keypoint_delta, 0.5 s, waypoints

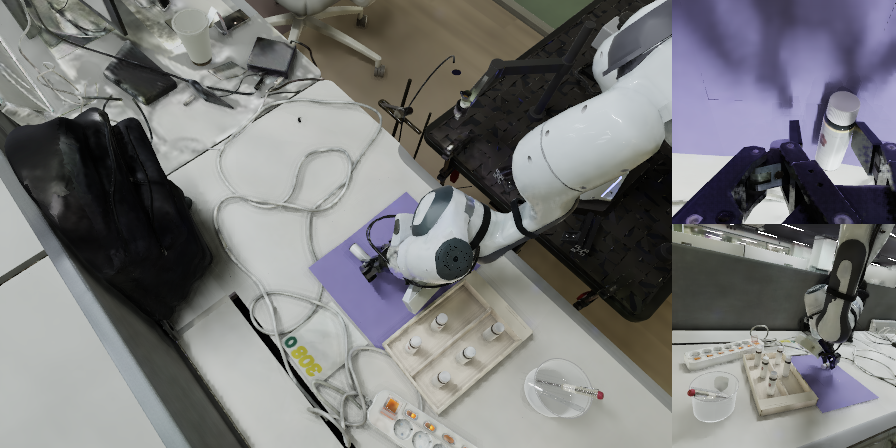R 93 1009 407, -31 88 36, -73 3 -68, 43. Camera 1041, 1 90 44, 100 -1 0

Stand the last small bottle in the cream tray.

R493510496465499472523496527
